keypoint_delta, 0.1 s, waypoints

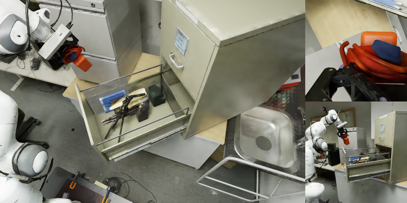R -365 552 627, 30 91 30, -67 42 -61, 70. Camera 1099, -1 83 56, 100 1 0

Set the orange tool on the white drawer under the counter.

R464511528476509485535479533
